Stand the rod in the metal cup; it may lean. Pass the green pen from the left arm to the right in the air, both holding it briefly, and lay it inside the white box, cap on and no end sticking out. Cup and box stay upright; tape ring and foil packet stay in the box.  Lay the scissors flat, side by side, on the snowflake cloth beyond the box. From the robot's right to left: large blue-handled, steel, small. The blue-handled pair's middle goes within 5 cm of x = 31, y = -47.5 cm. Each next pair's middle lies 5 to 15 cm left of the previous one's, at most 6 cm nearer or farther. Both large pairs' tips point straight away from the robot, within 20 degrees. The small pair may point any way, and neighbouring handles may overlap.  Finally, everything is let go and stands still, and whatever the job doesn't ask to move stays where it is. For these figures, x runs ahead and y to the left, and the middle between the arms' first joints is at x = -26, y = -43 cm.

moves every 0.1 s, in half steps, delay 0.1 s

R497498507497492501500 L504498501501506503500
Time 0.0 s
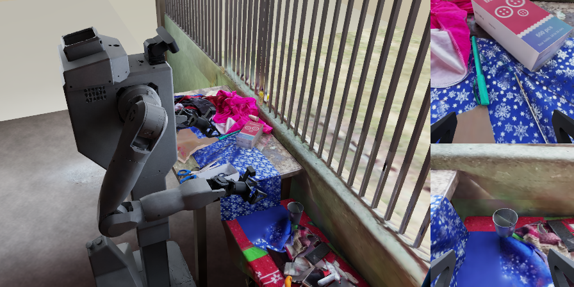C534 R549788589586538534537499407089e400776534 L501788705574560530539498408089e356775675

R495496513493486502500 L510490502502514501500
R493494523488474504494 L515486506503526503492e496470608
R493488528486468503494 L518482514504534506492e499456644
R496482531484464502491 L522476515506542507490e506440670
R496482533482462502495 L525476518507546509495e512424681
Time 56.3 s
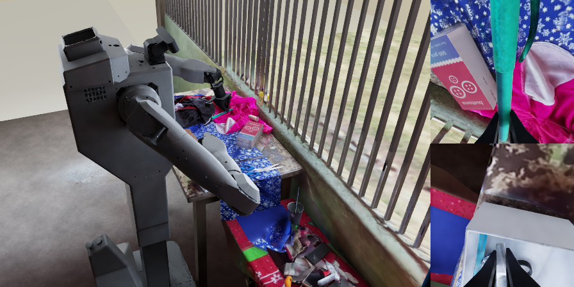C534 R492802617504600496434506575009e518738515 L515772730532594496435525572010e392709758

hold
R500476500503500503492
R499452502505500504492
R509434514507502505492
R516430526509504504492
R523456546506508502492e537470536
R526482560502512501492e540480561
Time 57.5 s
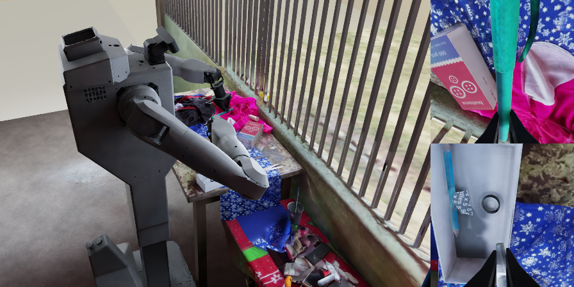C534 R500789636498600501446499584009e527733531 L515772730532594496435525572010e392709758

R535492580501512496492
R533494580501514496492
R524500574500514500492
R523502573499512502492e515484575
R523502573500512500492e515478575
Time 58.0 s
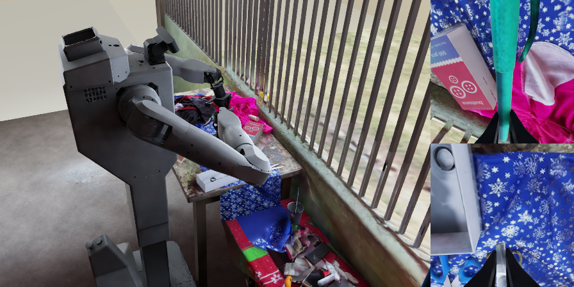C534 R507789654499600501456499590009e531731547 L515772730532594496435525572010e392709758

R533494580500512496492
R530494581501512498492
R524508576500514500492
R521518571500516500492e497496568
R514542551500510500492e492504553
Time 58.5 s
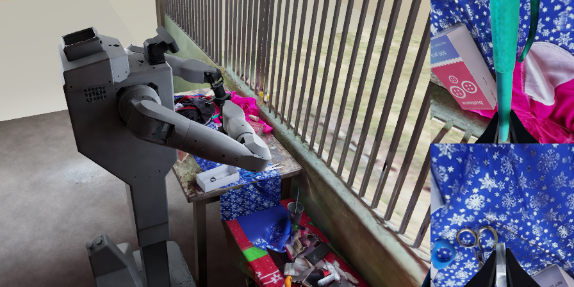C534 R515790673499600501469498595009e532729563 L515772730532594496435525572010e392709758

R508552533
R500542515
R495548502
R496544500
R496542500
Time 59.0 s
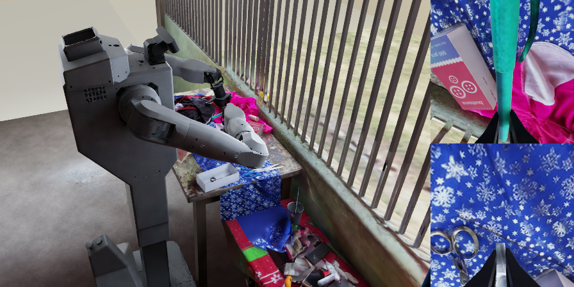C534 R517799677500600502471498596009e531731569 L515772730532594496435525572010e392709758

R494536500
R493526502e483526504
R495522502e483528504
R491524501
R492524499
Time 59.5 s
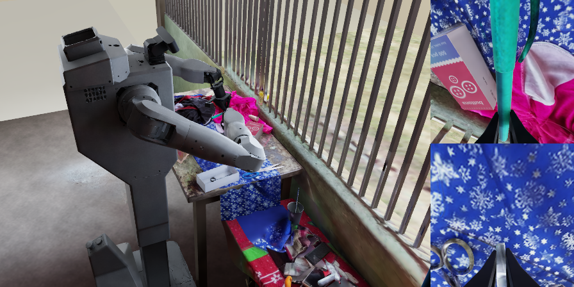C534 R516805677499600502471498596009e528735569 L515772730532594496435525572010e392709758

R496522500
R497520501
R494520500
R494514500498498499514e488518502
R494510500498498499514e490516503
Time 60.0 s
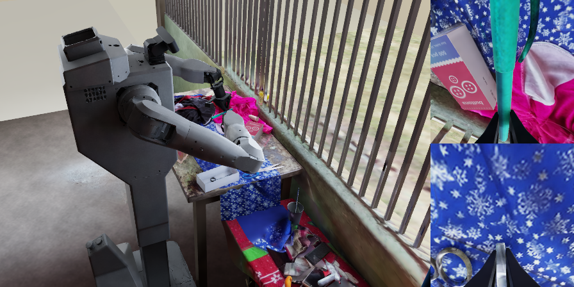C534 R517808677500600502470498596010e527737569 L515772730532594496435525572010e392709758

R491510501499500502512
R494506500
R496506499
R496506499
R496506500
R496504500
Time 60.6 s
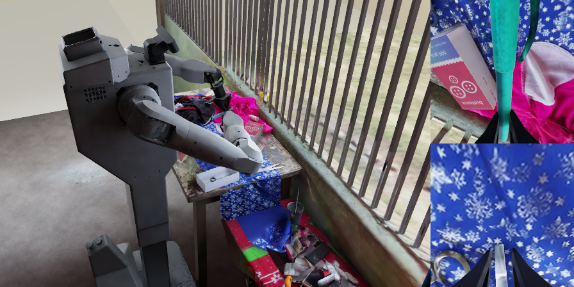C534 R516808677500600502471498596021e527738569 L515772730532594496435525572010e392709758

R497504501
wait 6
R498480499 L502498490495500496491
R499458497 L504496480488500491491
R504436489507498503505 L503492465481500484491
R512422485517496505505 L499492459476500480491
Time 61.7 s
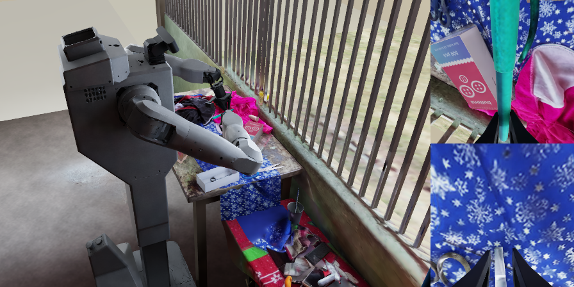C534 R513804677497600502469497595022e527738566 L517770725539591488438536570010e390709758

R528430472527496508506 L496492455475498477491
R531448461532496513500 L497494454473498476491
R525460452531494514500 L499494452472500478491
R518466449531494514500 L499496452474500479491
R513464456533494515500 L501494453472498478491
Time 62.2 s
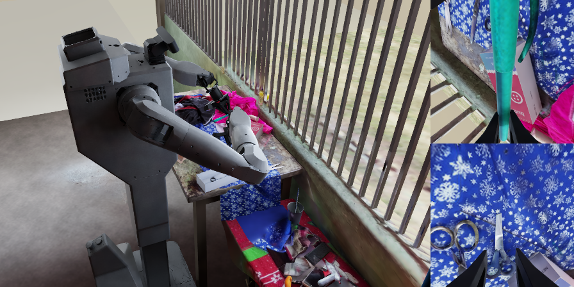C534 R518790672486594530466467588027e529734547 L519767712558575467449564557010e384707758

R513462456533494515500 L500496451473500476491
R518462455533494515506 L499500452475500477491
R518462455533494515506 L500502451474500479491
R516464455531496514506 L501504442475502482491
R513464456531496514500 L503506439476506484491
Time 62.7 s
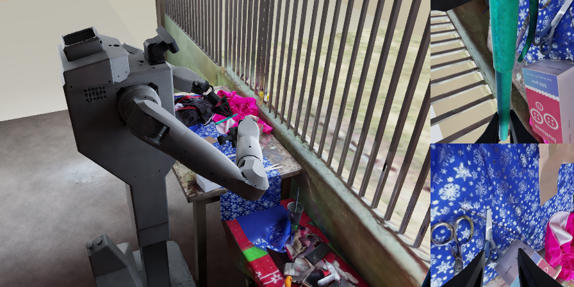C534 R520780664469577556469437571033e525734526 L520765701571551453465585540010e381709757

R513462456532494513500 L509504428476508484491
R515464457532494513500 L511506425476510484491
R515464457531494514500 L511510423478510485491
R514466458533494515500 L510514426477510487491
R514468460531494514506 L510512426477510487491e519568473
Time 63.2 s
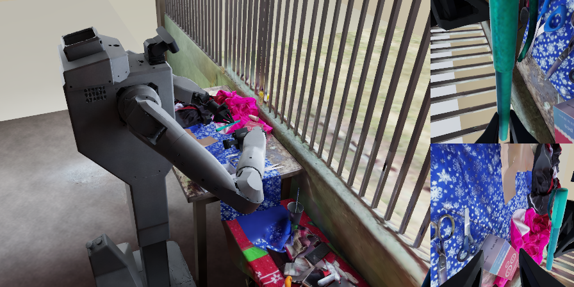C534 R521768657456551574476414545034e519733512 L523764683573530439481595524010e385718754

R515474461527496513506 L510512431477508487491e517568472
R511486472517498507500 L505512450484506492491
R509492482507498503500e503480482 L500516457490506494491
R506492490506498502500e511472489 L503506465490506492491
R512484492507498498500 L508506469488504493491
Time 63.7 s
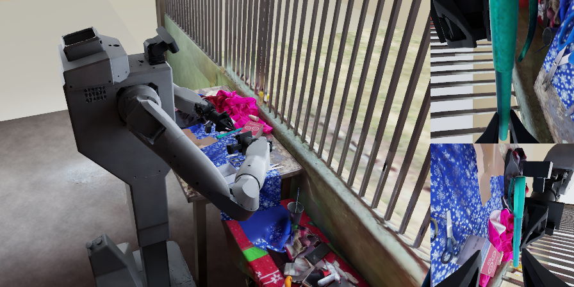C534 R521765651450536579483407531039e516734505 L524766671571516432491599513010e388729750

R518478492508500497500 L506506468489504496491
R512488492 L502504473493502495491
R507496494e513474494 L501506481495502496491
R506498496e517468496 L501506486494502498491
R512494496 L504506484494502498491
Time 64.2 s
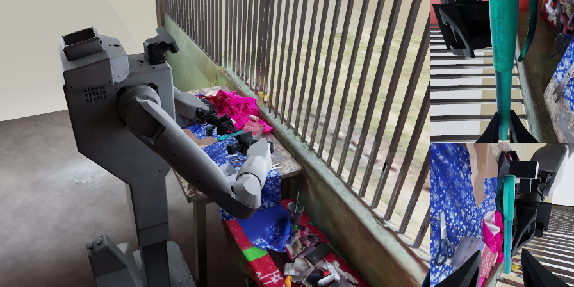C534 R521764650448532580484405528039e517731504 L525766666570508429496600507010e391734747

R520482499 L501504481495502496491
R513486499 L501504481495502496491
Re514474497 L501506487
R498504499e513476499 L500506494
R504496500
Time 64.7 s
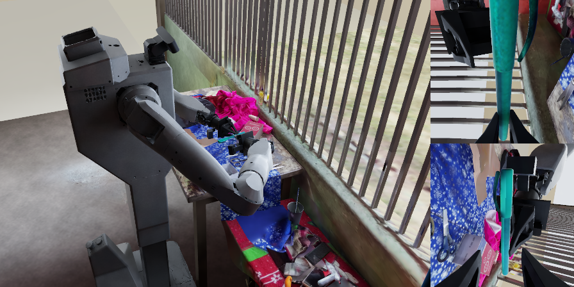C534 R522765649449534579483406529039e519727504 L526766663570503428498600503010e392736746

R507486503
hold
R494508498
R496506499
hold
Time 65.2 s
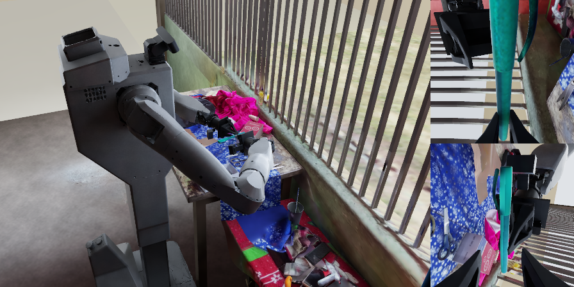C534 R524763650450533580482406528039e520725504 L526767663570504428498600503010e392737746

R502498501
hold
hold
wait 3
R490504513
R479510526499500502500
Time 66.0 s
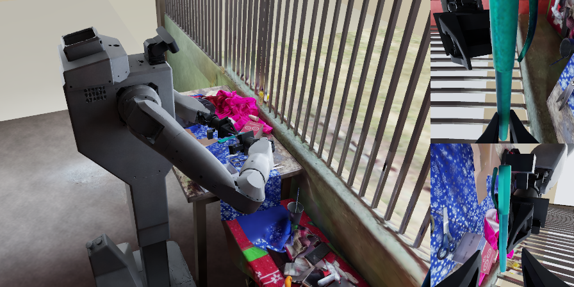C534 R524763650450533580482406528039e520726505 L526767663570503428498600503010e392737746

R470512533
R465510534
R471508529e513498520
R477508519e513492516
R485504516
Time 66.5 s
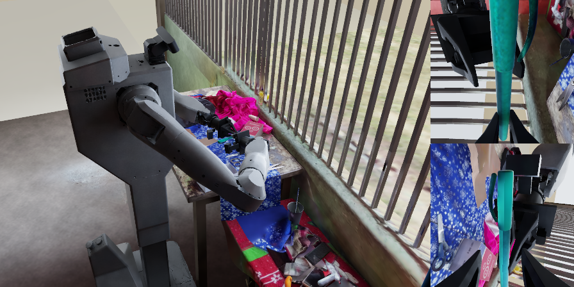C534 R517768655449534579483406530039e522727508 L526767663570503428498600503010e392737746

R494488519502502501500
R491494518
R483502515
R483502515e511494515
R486502514e514490514
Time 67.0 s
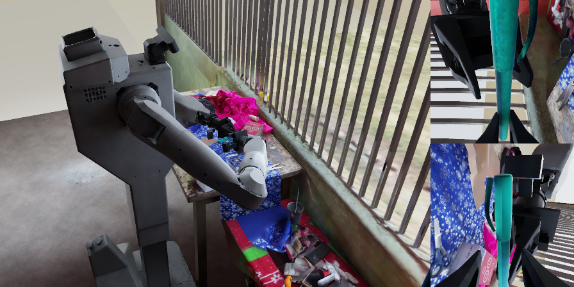C534 R517767659451533581484406529039e523726510 L526767663570503428498600503010e392737746

R490498509
R500486511
R500490506503498499462
R496494505502498501462
R496496505500500500475
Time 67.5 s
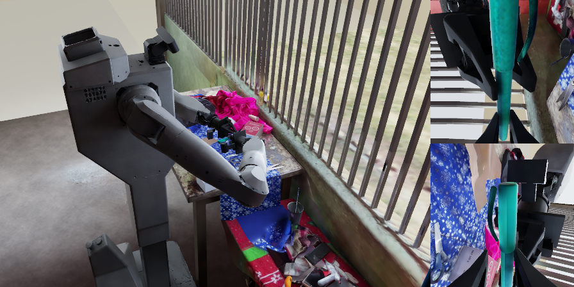C534 R516767659450533580484406529018e524725511 L526767663570504428498600503010e392737746

R497500503498500499491
R499502502499498497491
R499500502500498500491
hold
R496498500
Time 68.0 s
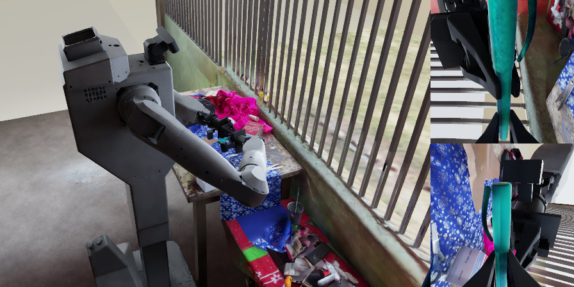C534 R516767660450533580484406529010e524725511 L526767663570504429498600503010e392737746

hold
hold
L500500500500502500522
L500500500500502500523
L500500500500500500519
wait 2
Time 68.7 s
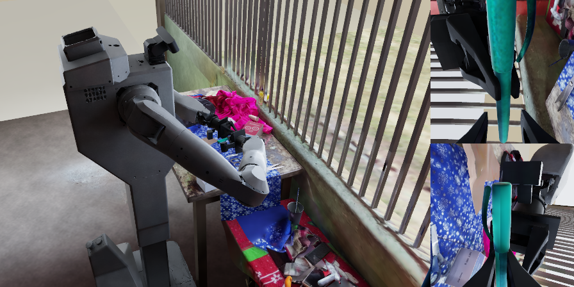C534 R515767660449533580484406529010e524725512 L525767663569504428498600503031e391736746

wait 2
L492498516
L481498531
R498504493493502495491 L469498550
R495508485487502490491 L462502563
R488506471478500485491 L461500566505498504500
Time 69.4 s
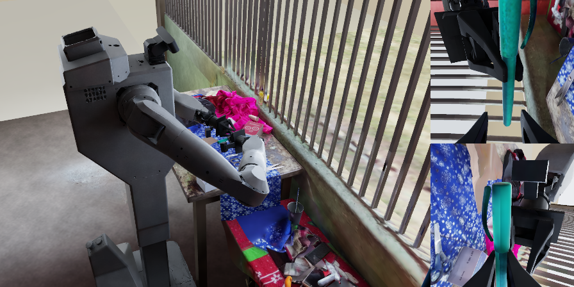C534 R514768659451538578481408533010e525724511 L521767670570503428499600503031e388731748

R487510463471500482491 L463498561506496507500
R485510457469500481491 L463492561513492510500
R487508458469500479491 L463488561516490513500
R485508457468500479491 L460486562520488514500
R482510458467502480491 L462486563520486514500
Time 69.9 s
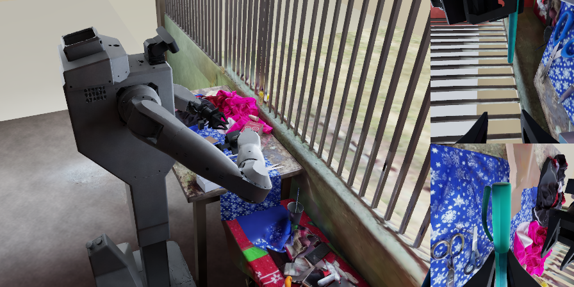C534 R511773649461567563466426558010e526718508 L513765684573516434490599513031e378716753

R483508461469500481491e501494498 L460488562520486514500
R481510460469500479491e499504502 L461488560520488514500
R479514461469500481491 L469488552517490511500
R469518458466500482491 L474490544513492510500
R477516461467500480491 L486494525507496505500
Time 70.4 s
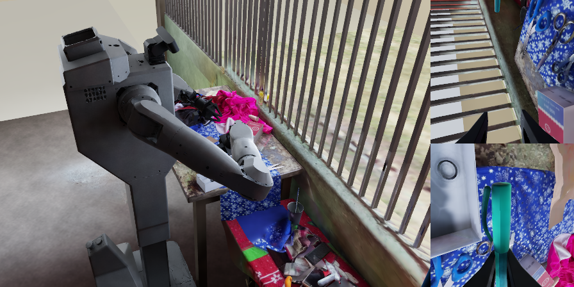C534 R507778637476589539456454577010e527716509 L505762697577533445478594525031e370700756

R478506468469498479491e506516524 L493496508
R478506468469498481491e504526527
R471516465468500483491
R467526463467498485491
R474520473470498484491
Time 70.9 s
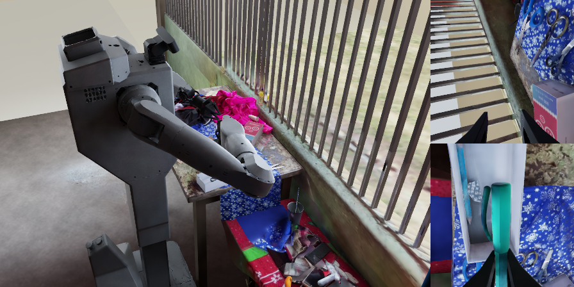C534 R504780628492599514451484586010e529718514 L505762698577534445477594526031e368697756

R483520489481498488491e499534534
R488522502492498493491e492538520
R483530500496500499491
R483534493
R495522502
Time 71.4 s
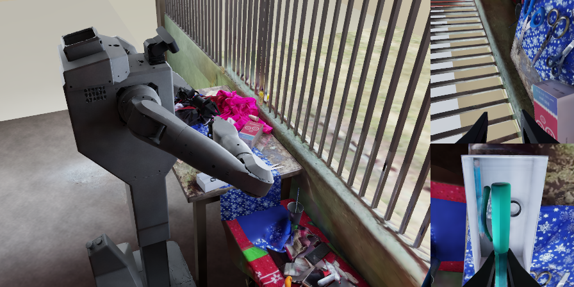C534 R500786625499600501450499587010e529723520 L505762698577534445477594526031e368697756

R498518506
R496516505
R496518505e488524504
R496520505e488526504
R493516502
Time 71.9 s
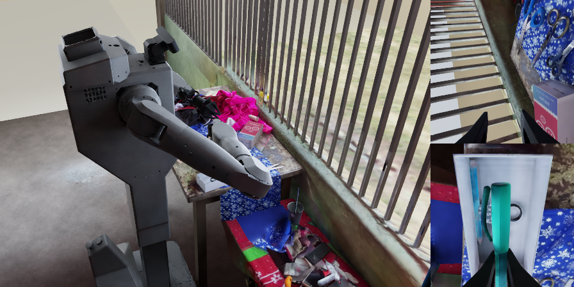C534 R500789626500600502451498587010e528726521 L505762698577534445477594526031e368697756

R496508500
hold
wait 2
R503518499
R506534496
R503546493
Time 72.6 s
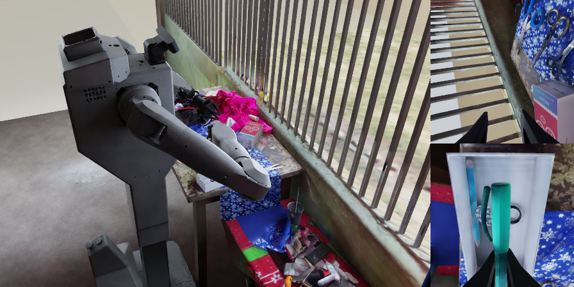C534 R501792627501600502450499587010e526729520 L505762698577534445477594526031e368697756

R495548491
R496532494e480530492
R497526497e479532494
R493528497
R493530495
